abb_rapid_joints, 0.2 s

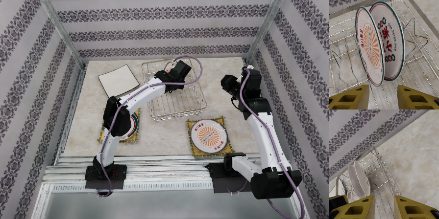R joints 0 57 59 -30 -5 37, 330 -280 296, 87 11 -48, -20 -80 -56, 17. L joints -45 123 116 -44 -27 -22, 430 -51 197, 72 -9 -69, -22 -97 -10, 27. Camera -196 -2 939, 51 1 -86, -2 -100 -2
T_ROB_R: MoveAbsJ [0.3,56.6,59.2,-30.4,-5.4,36.7], vmax, fine, tool0;
T_ROB_R: g_MoveTo 16.9;
T_ROB_L: MoveAbsJ [-44.8,123.3,116.2,-44.2,-27.2,-22.2], vmax, fine, tool0;
T_ROB_L: g_MoveTo 26.7;

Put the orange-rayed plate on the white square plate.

T_ROB_R: MoveAbsJ [0.3,56.6,58.6,-30.2,-5.2,36.8], vmax, fine, tool0;
T_ROB_R: g_MoveTo 16.6;
T_ROB_L: MoveAbsJ [-44.8,123.3,116.2,-44.2,-27.4,-22.2], vmax, fine, tool0;
T_ROB_L: g_MoveTo 27.4;
